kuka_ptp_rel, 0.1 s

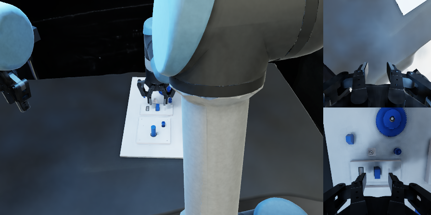R joints -178 -70 114 -134 -90 14, 520 -94 61, 0 0 -100, -20 -98 0, 42. L joints -205 -117 117 -90 -89 18, 328 247 310, 0 2 -100, -69 -72 -2, 36. Camera -124 0 723, 67 -11 -73, -16 -99 0

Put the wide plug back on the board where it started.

R: PTP_REL {A1 -0.02, A2 0.65, A3 0.28, A4 -0.96, A5 0.00, A6 -0.02}
L: GRIP(35.7)
